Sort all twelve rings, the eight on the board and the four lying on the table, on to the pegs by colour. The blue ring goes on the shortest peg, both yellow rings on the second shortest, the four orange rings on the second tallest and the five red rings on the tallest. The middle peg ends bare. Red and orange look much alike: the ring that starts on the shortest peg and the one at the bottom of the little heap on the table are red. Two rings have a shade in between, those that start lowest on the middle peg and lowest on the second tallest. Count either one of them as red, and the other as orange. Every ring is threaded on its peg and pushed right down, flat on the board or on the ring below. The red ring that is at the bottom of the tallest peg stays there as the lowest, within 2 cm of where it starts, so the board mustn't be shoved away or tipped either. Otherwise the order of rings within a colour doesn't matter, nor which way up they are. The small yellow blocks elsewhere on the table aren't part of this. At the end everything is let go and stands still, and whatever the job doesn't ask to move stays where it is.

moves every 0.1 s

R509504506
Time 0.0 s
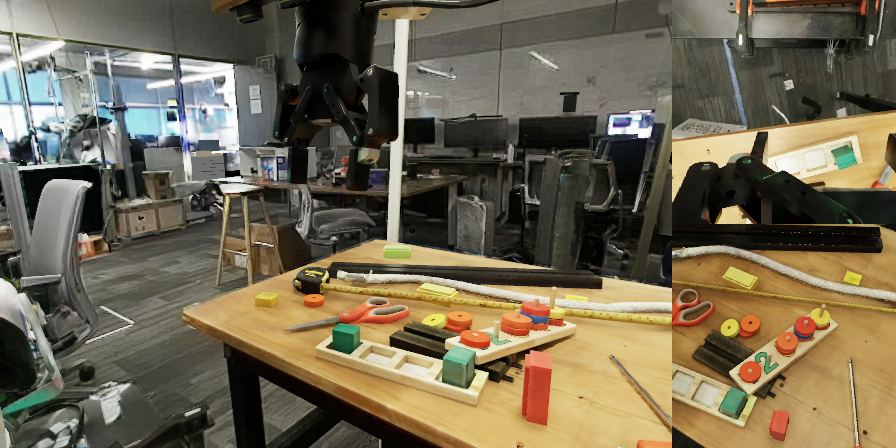C512 R495517352488599489434500575081e417419281

R518507512500501500500
R530512519501502499500
R540514524500503500500
R546515526500504500500
R549515527500505500500
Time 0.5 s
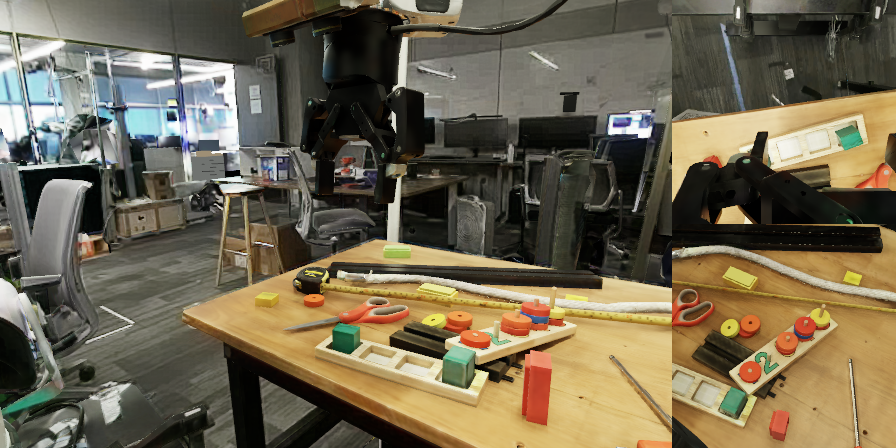C512 R503521358490599491434500576081e425417288

R551516528499505500500
R551516528499505500500
R540511521499504500500
R540511521499504500500
R542510522500505499500
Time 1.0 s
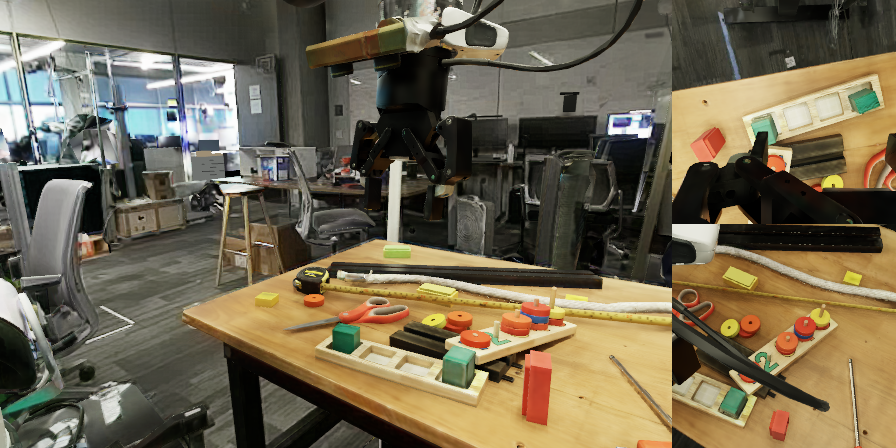C512 R516527366489599492437500578081e439415300

R546511525500505499500
R537508519500504499500
R539510521500504499500
R541512522500505499500
R546513526500505499500
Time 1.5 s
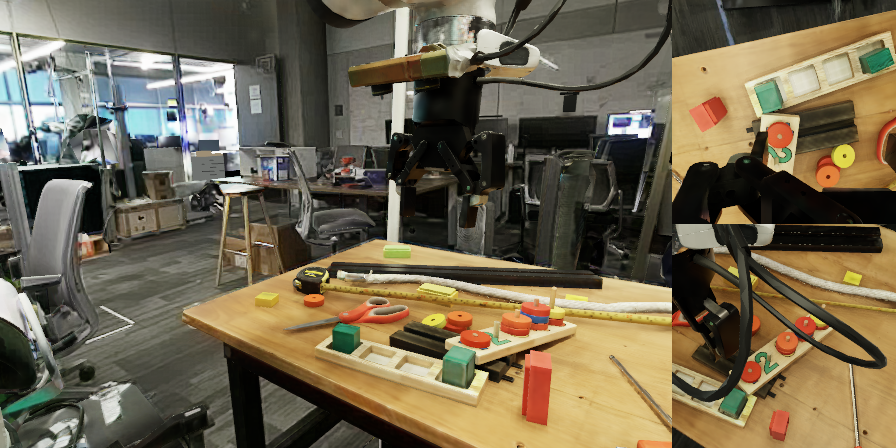C512 R528531373490599493440500580081e449416308

R537510520500504499500
R539512521500504499500
R541512523500505499500
R546513526500505499500
R538510521500504499500
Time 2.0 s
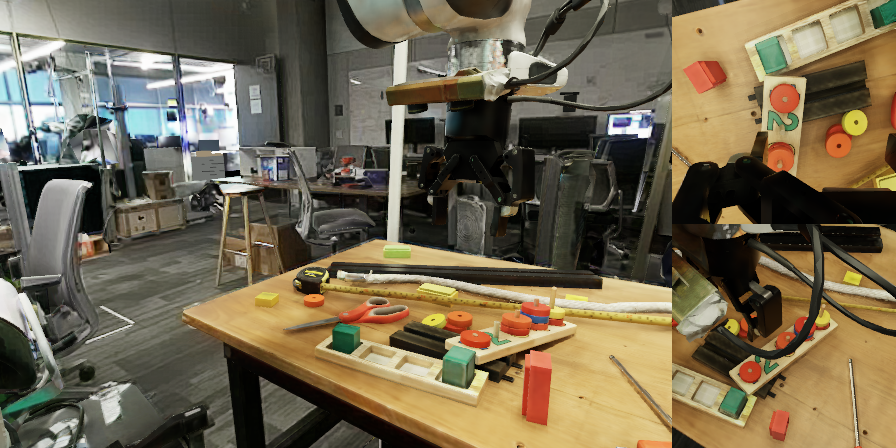C512 R539536380491599493442500581081e459420316

R539511521500504500500
R537511521501504499500
R537509521501505499500
R534508519501505499500
R529507517501504500500
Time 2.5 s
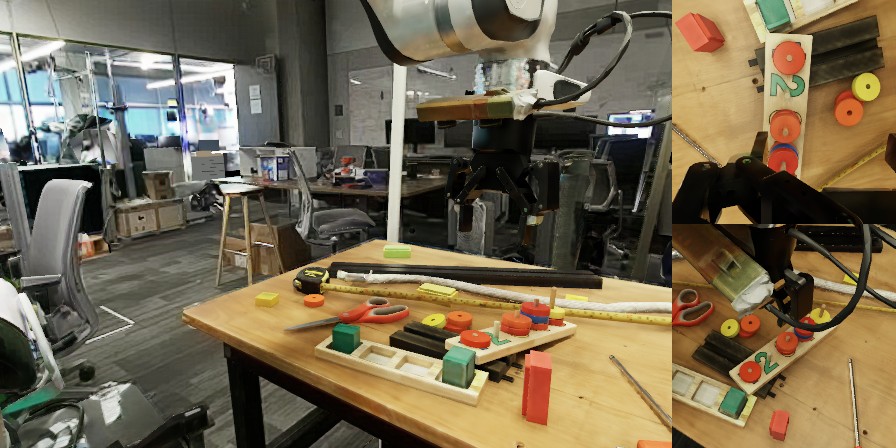C512 R550540386492599494444501583081e468425323

R525505514501504500500
R521504512501503500500
R518502511501503500500
R516501510501503500500
R515501509501503501500
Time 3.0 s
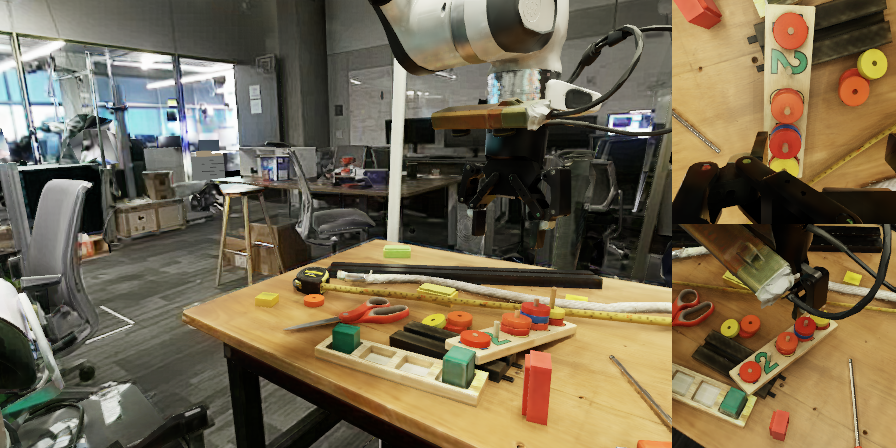C512 R555542389492600494445501583081e472428326

R514501508501503501500
R514501507500503501500
R511500506500503501500
R508499504500503501500
R506497503
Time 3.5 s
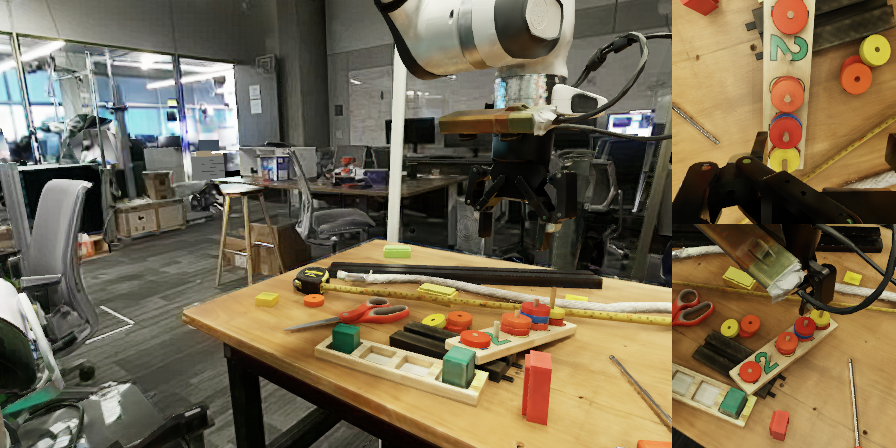C512 R558543391493600494446501584081e474430328

R504497502
R504496501
R503496501
R503497501
R502498500
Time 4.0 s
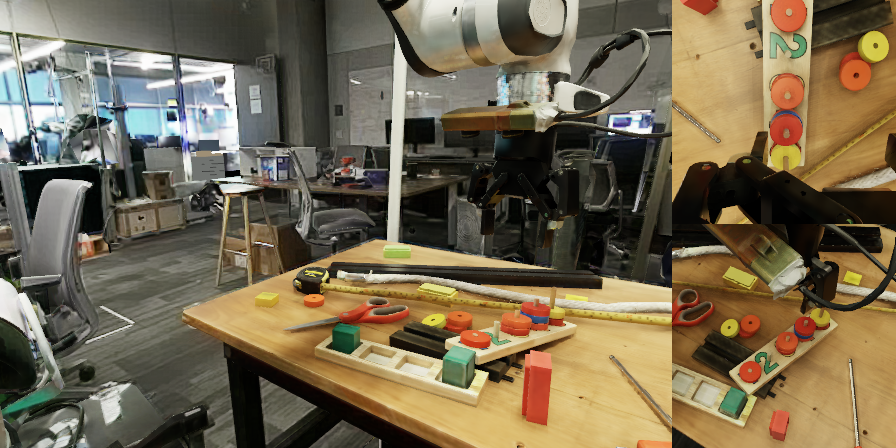C512 R558542391492600495447500585081e475430328

hold
hold
hold
hold
hold
hold
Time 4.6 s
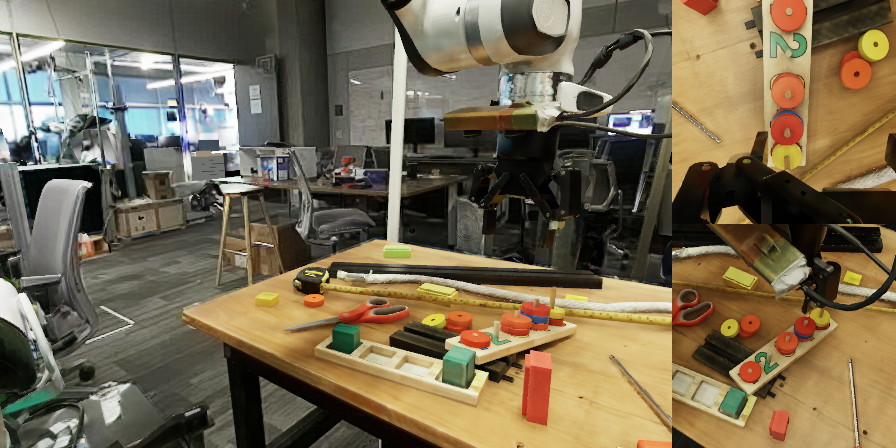C512 R559542391491599495448500585081e475431328

R506508501500500500475
R512517501500500500475
R521528502499500499477
R528537503499499499487
R532540505
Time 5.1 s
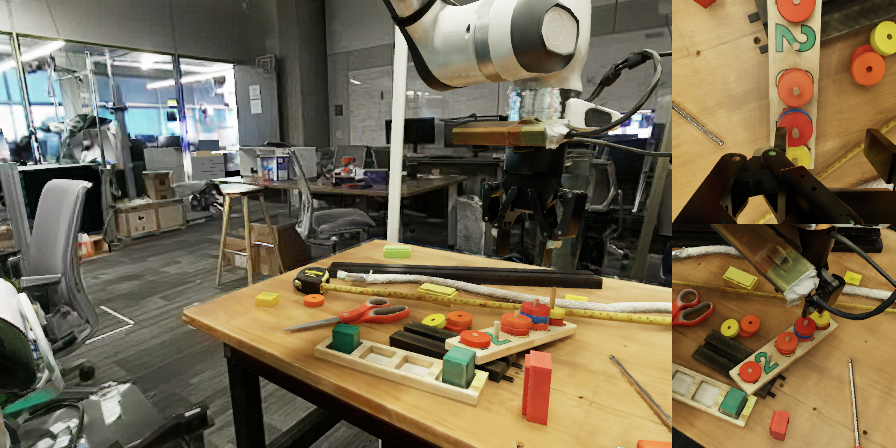C512 R562549391490599493449501586056e479434331

R533540506500498497500
R531536507500498497500
R527530506500497497500
R523524506500496497500
R520517505500496497500
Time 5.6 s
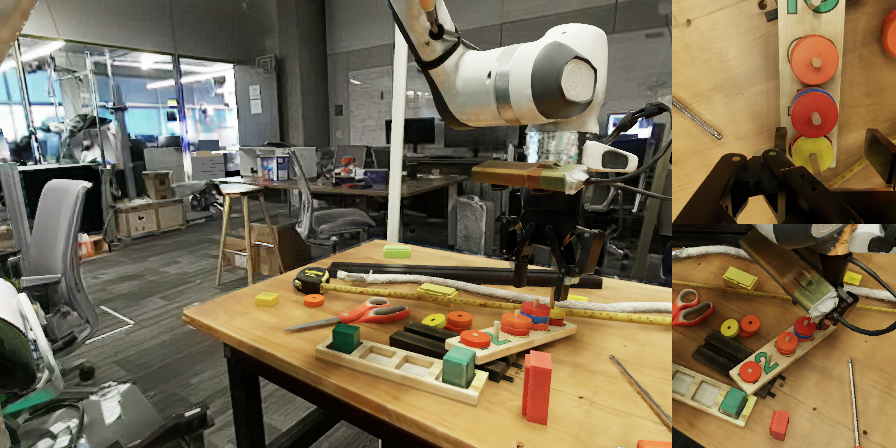C512 R569561392490599492450502587056e486443335

R517514504500496497500
R515512503501496497500
R513511502501496497500
R512511502501496497500
R511511502501496497500
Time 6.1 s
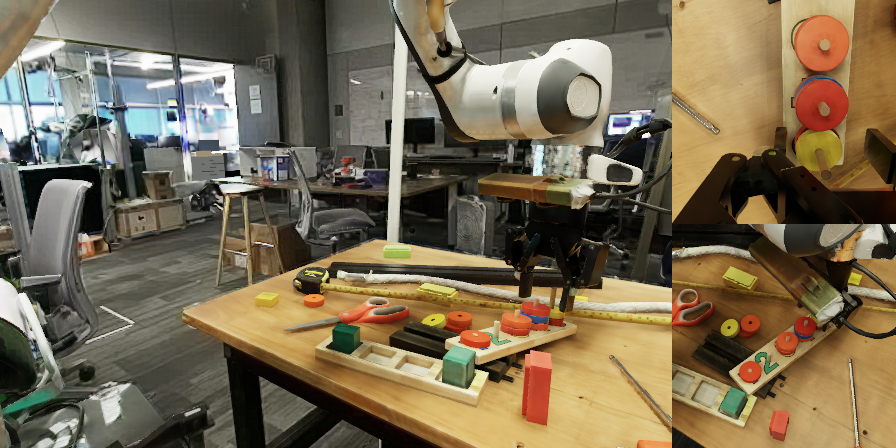C512 R572565393490599492450502587056e489446337

R511511502501496497500
R510509502500496497500
R509506502500496498500
R508503501501496498500
R507502501501496497500
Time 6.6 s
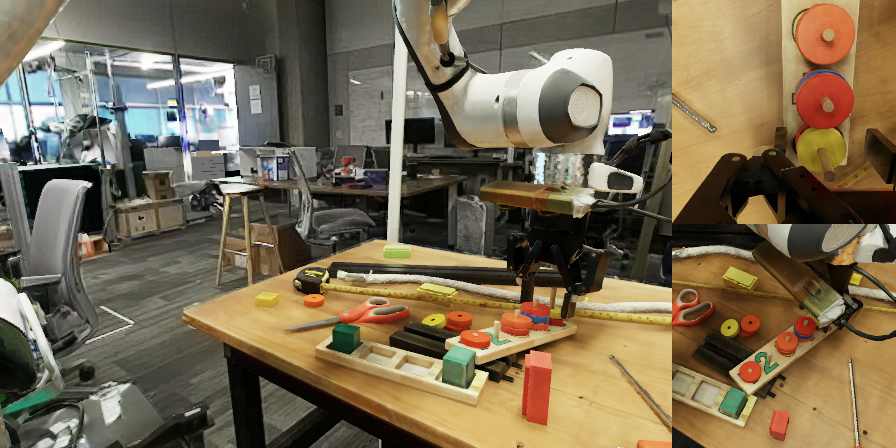C512 R573567394490599492450502587056e490448338

R506501500501496498500
R506501500501496498500
R505501500500497498500
R504501499
R503501499
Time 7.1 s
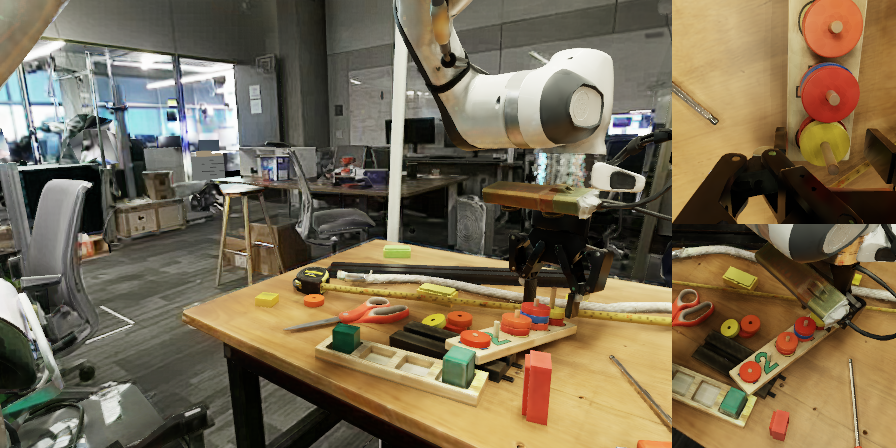C512 R574567394492599493448502585056e490448337

hold
hold
hold
R499500500500500500460
R499500500500500500460
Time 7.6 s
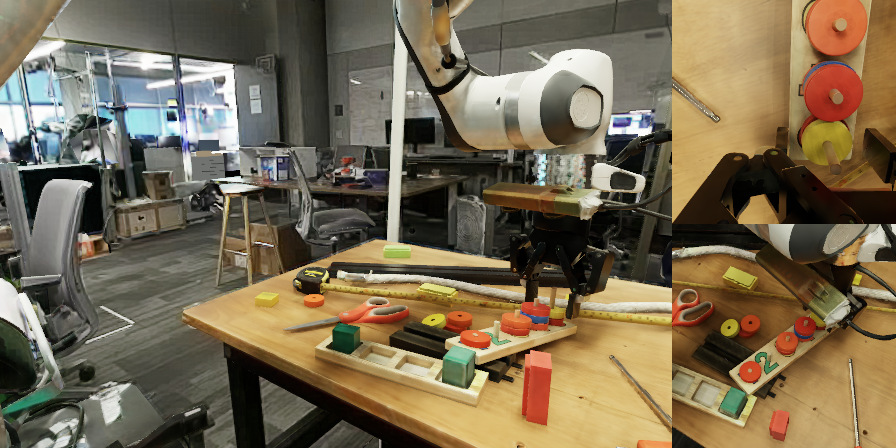C512 R574567394493599492447503585050e490448338

R499500500500500500460
R499500500500500500460
R499500500500500500465
R499500500500500500465
R499496500500500500465
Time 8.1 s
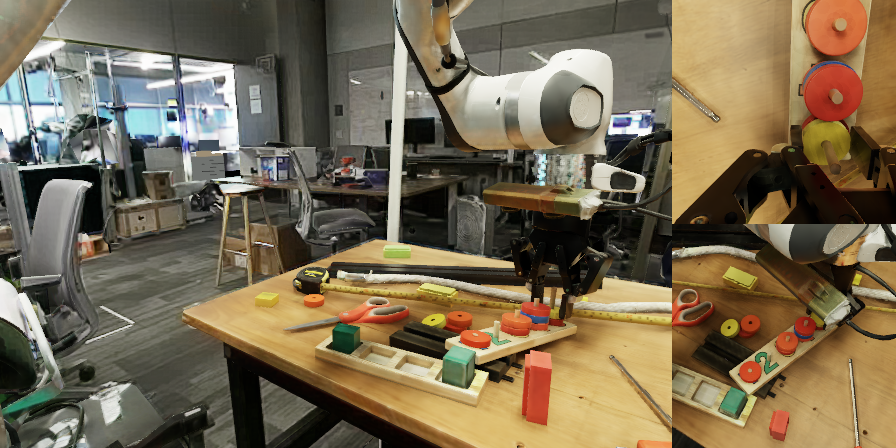C512 R574567394493599492447503585036e490448337

R498492500
R497485499
R496478499
R496472499
R496468499
R495467498
R494467498
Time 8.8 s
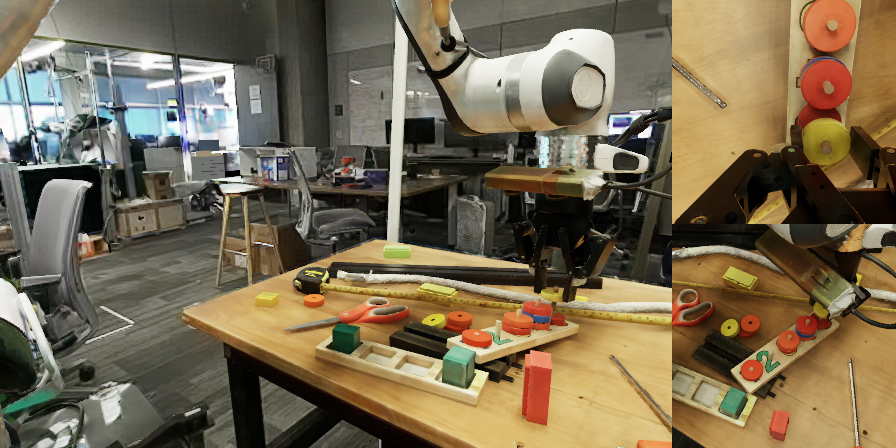C512 R576561395494600493447503585036e489446336

R488471494
R482475490
R469483482
R457491475
R450496470
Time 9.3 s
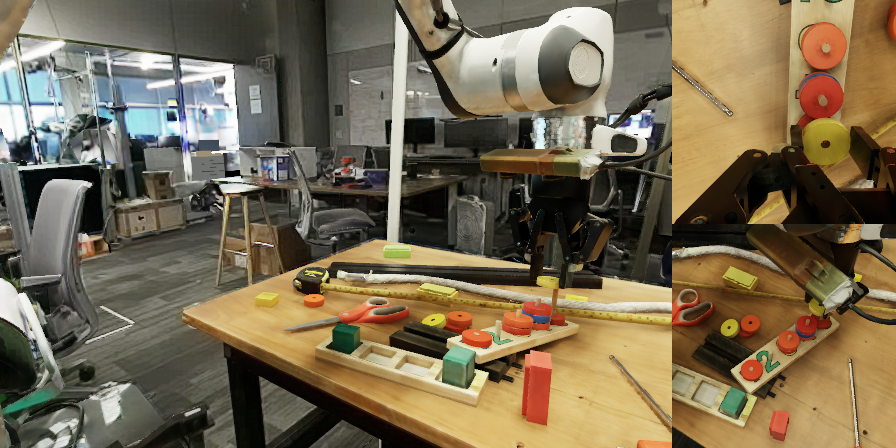C512 R571556392493600493447503585036e485441334

R448498470
R449498471
R453497473
R459496477
R467495482
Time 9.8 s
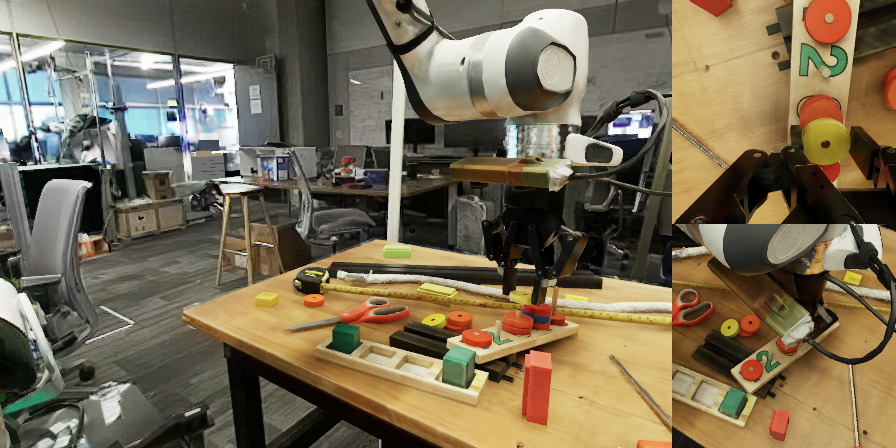C512 R559558384492599492446503584035e479433329

R473497485
R478499488
R481501490
R483502491
R484502492
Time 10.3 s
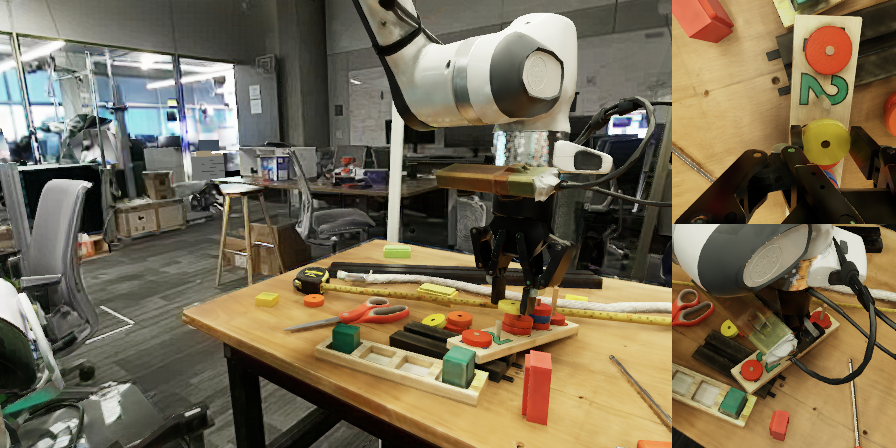C512 R555560381492599492446502584035e476431328

R484501492
R486499494
R485499494
R487499495
R488497496
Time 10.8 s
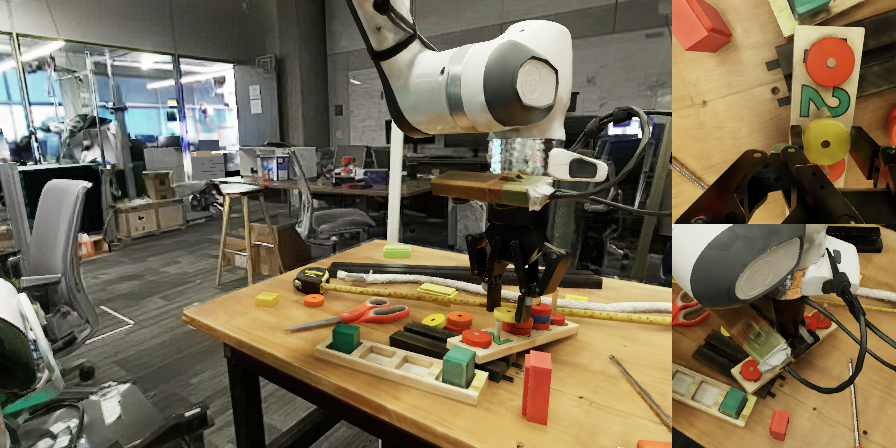C512 R553562380492599492446502584035e476431327

R490495497
R491494497
R491493497
R491493497
R492494497
R494495498
